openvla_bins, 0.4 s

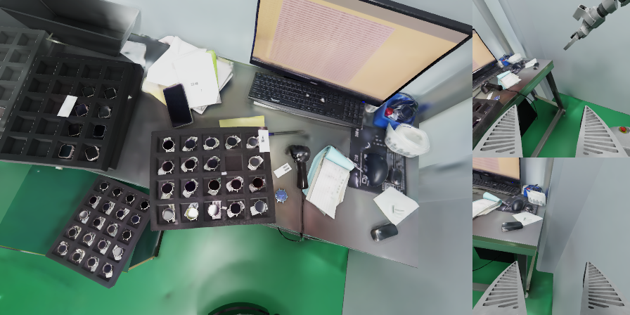R 591 471 501, 27 -55 79, 96 17 -21, 119. L 43 515 380, 72 -22 66, 29 96 1, 118. Base. Head 0 33. Camera 705, 5 -30 -95

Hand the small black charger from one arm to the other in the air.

128 128 128 128 128 128 252 128 128 128 128 128 128 252 144 128 128 128 128
